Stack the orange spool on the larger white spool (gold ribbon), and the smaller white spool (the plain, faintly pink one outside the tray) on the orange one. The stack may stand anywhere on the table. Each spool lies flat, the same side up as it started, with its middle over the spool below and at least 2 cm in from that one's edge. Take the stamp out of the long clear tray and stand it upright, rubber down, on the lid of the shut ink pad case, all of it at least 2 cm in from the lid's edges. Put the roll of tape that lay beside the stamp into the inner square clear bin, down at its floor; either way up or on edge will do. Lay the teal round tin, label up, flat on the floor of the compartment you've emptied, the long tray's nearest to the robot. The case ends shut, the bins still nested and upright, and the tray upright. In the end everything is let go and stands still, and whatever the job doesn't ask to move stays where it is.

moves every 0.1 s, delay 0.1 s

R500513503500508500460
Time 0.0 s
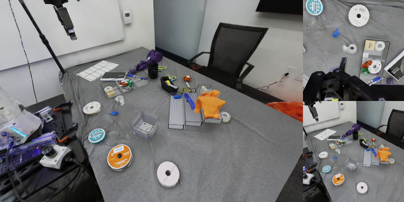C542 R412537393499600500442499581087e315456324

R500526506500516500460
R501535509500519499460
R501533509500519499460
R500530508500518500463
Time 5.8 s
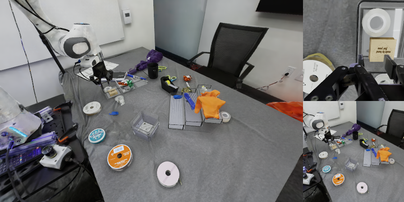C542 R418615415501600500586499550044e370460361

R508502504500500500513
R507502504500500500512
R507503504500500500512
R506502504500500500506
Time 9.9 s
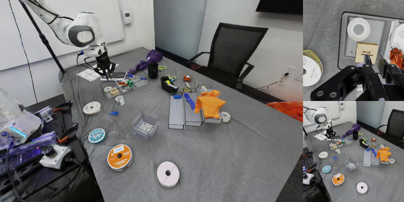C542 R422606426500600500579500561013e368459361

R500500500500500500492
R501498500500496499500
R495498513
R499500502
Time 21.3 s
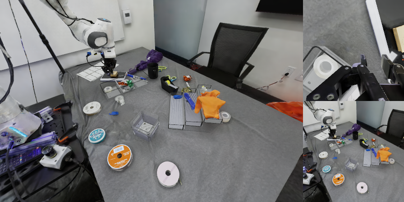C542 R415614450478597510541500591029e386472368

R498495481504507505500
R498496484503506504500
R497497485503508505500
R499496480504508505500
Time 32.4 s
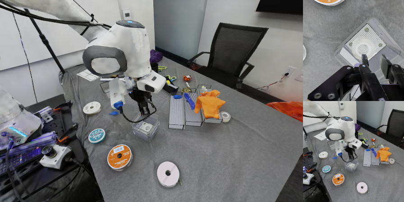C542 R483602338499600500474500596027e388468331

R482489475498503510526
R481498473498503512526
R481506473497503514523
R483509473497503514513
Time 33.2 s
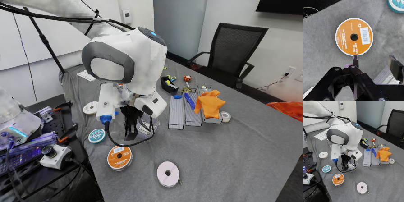C542 R466602316464593494483499599053e392472326

R484515475498503514500
R485516476498503513500
R493509487499502507500
R495509490499502507500
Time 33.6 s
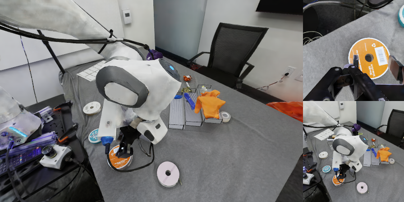C542 R460609306447585494488499599053e399480323

R492509491499502508500
R492515487499502509500
R497510492499501505500
R499504497
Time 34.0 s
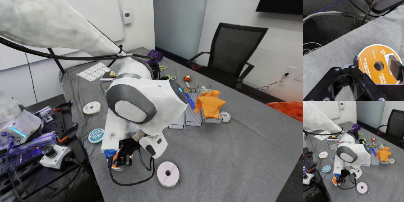C542 R456614302438579495491499600053e404487321

R499505499
R497510498499500502500
R499510498
R500507499
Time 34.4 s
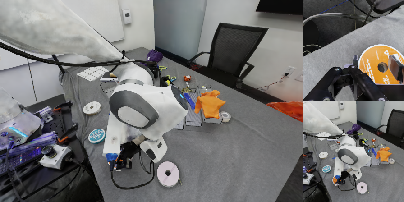C542 R456617301437577495491500600053e406489321

R499505498
R499506498500500501500
R499507498
R500504499
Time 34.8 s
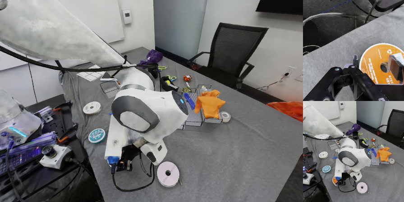C542 R455620301436577494491500600053e407491321

hold
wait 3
R500504500
R500508501
R500511500
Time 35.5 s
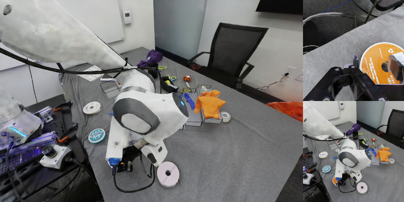C542 R455621300436576495491499600053e408493320

R501510500
R501507500
R501507500
R501506500
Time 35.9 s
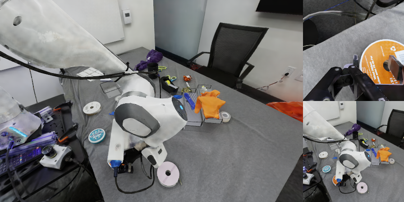C542 R455625301436576495491499600053e409495320

R501504499500501500460
R501502500500501500460
R501500500500500500460
R501500500500500500460
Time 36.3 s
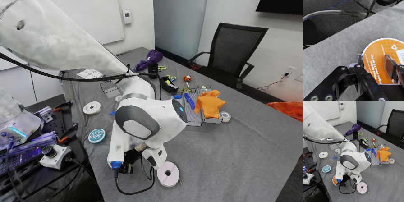C542 R455626301436576495491499600039e409496320

R501500500500500500460
R501500500500500500461
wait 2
R499488502
R497476504
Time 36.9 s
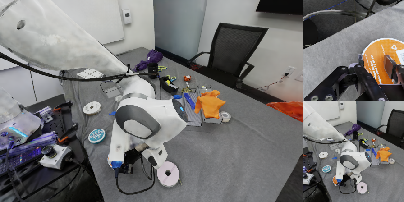C542 R456625301436576495491500600039e409495320

R491470512
R485474520
R480485525
R480490526
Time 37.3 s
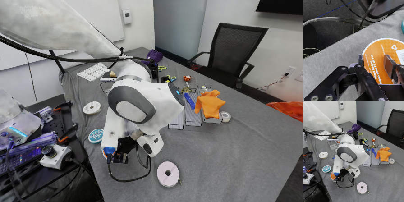C542 R452615306435576494491499600039e404486323

R479494526
R479496526
R480497526
R480498527
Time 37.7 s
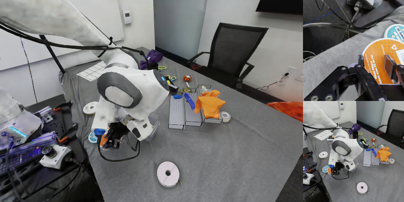C542 R443612317435576494491499600039e399479327

R479499527
R479500527
R479500526
R479499527
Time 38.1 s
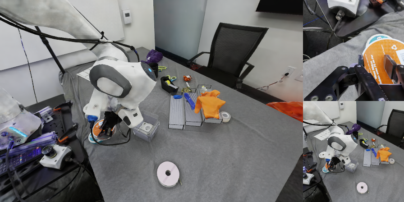C542 R435612328435576494491499600039e395473331

R479499527
R479499527
R480499526
R480499526
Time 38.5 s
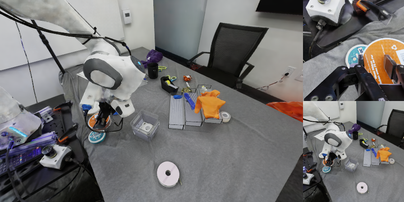C542 R426611339435576494491500600039e391469335

R479499527
R479500527
R479500527
R480499526
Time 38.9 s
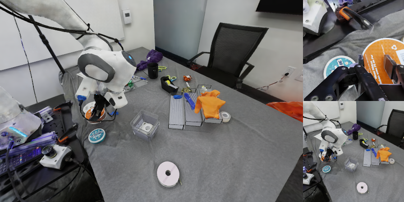C542 R418611351435576494491500600039e387466339

R479499526
R479499527
R479500527
R480500526
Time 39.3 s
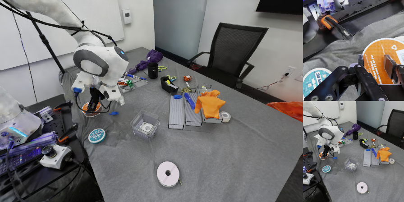C542 R409611362435576494491499600039e383464342

R488500515
R490502512
R490504513
R487505517
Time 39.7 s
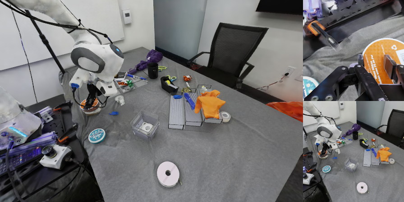C542 R404611369435576495491499600039e382463345

R492504511
R496506505
R497509503
R497510504
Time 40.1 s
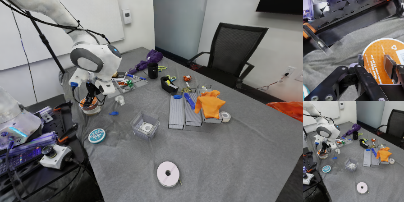C542 R401613373436576494491500600039e382463346

R497508504
R498506503
R498507503
R497507503
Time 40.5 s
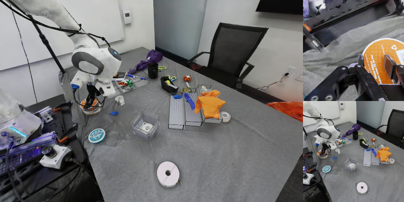C542 R400616374436576495491499600039e384465347

R498505503
R499503501
hold
hold
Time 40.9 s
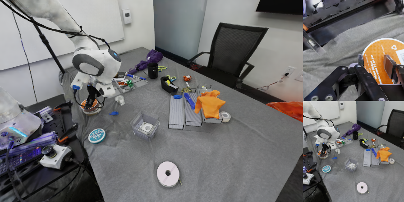C542 R399618375436576495491499600039e386466347

hold
R500503500
R500506500
R500507500
R501504500499500500514
R501502500499500500508
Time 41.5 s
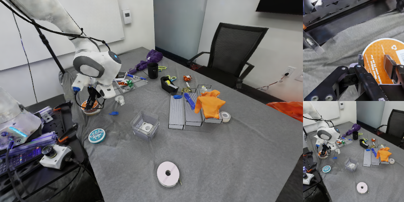C542 R399620375436576495491499600039e387467347

R500500500500500500508
hold
hold
hold
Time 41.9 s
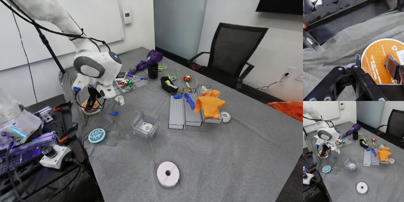C542 R399620375436576494491500600046e387466347

hold
R502487498
R505474496
R513470489500501498540
R518476485500501496540
R522486480501501496538
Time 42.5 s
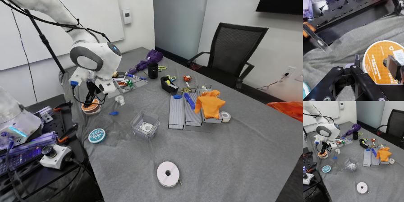C542 R403611372438578495492500600054e380462346

R525489478500501496528
R527493478500501495518
R527496478500501495508
R527498478500501495500
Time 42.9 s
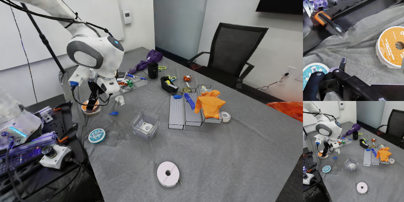C542 R414607363443582497494500600088e377460344

R528498477500501495500
R527499478500501495500
R527499478500501495500
R528499478500500495500
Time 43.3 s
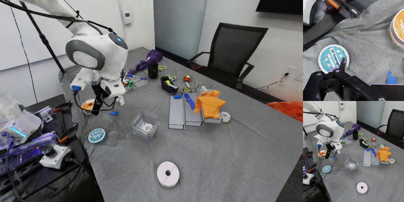C542 R426606354450586499496500600087e378460341

R528499478500500495500
R528500478500501495500
R527500478500501495500
R528499478500501495500
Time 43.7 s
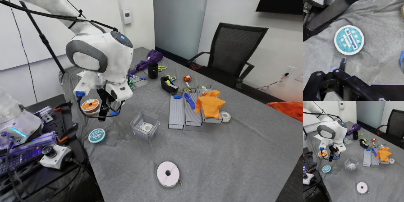C542 R437605345457590500498499600087e380462338

R528499478500501495500
R528499478500501495500
R528499478499501496500
R528499479499501496500
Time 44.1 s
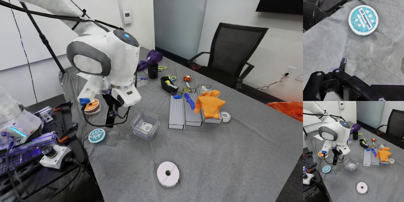C542 R449604336464593500500499600087e382463336

R528499479500501495500
R527499477500501495500
R527499477500501495500
R529500479500501495500
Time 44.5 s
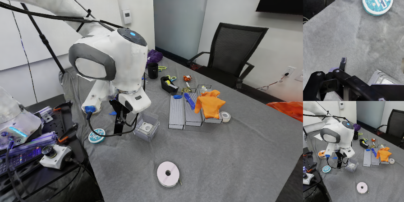C542 R460603326471596501502500600087e386466333

R528500479500501495500
R528500478500501495500
R528499478500501495500
R528501479500501495500
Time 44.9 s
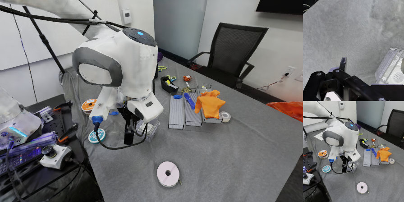C542 R472603317478598501503500600087e390469330

R528502479500501495500
R528504479500502495500
R528504479500502495500
R528506479500501495500
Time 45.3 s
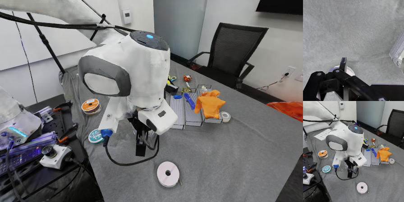C542 R484603308486599501506500600087e394474327

R528507479500501495500
R528511480500501495500
R527513480500501495500
R525518482499501495500
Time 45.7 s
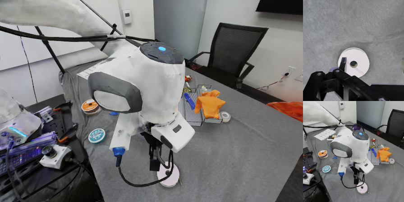C542 R495607299493600501507500600087e399480323

R523521483499501495500
R517525488500501497500
R512523491
R509518494
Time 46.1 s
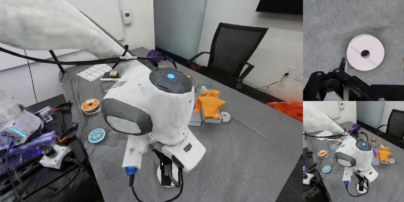C542 R503616293499600500509500600087e405488320

R506509497500500499500
R503508499
R501510499
R501512499
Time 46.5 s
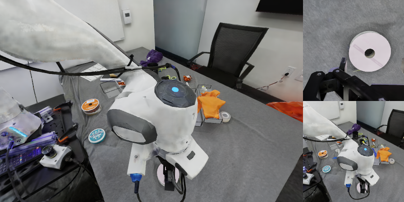C542 R505621292499600500509500600087e407493319

R502510499
R502507499
R502507499
R502508499
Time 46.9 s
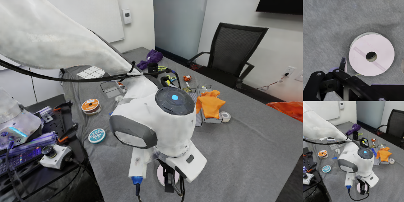C542 R505625291499600500509500600087e409495319

R502508499
R501504500
hold
hold
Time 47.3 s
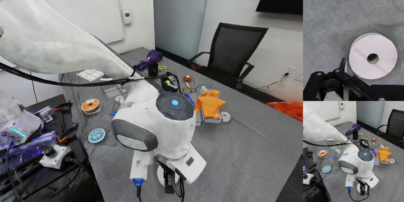C542 R505627291499600500509500600087e409497319

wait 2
R500506500
R500510500
R501513500
R501510500
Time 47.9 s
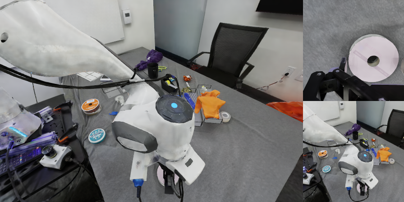C542 R505630291499600501509499600087e410498318

R501507500
R501507500
R501508500
R501506500
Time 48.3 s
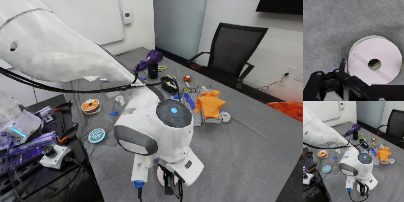C542 R505633291499600501509499600087e411500318

R501502500500500500460
R500499500500500500460
R500500500500500500460
R499500500500500500460
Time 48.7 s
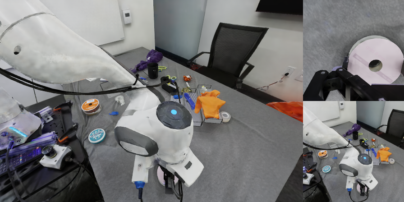C542 R505633291500600501509499600081e411501318

R499500500500500500460
R499500500500500500460
R499486500
R499473501
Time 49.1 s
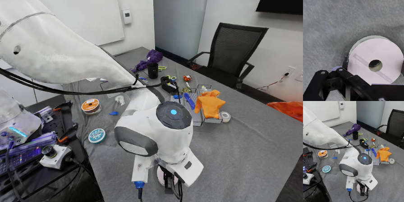C542 R505633291500600501509500600081e410500319

R494458505
R489456509
R483463513
R480471516
